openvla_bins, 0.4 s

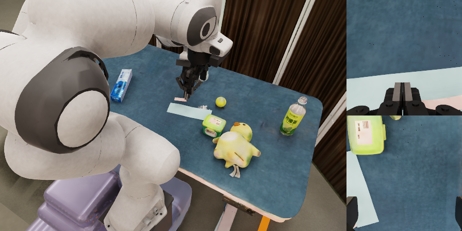R 80 -104 802, 0 68 74, -54 62 -57, 85. L 63 -93 1082, -13 96 24, -92 -21 33, 1. Camera 830, 0 -67 -74

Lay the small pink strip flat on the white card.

128 128 128 128 128 128 255 128 141 136 116 117 129 0
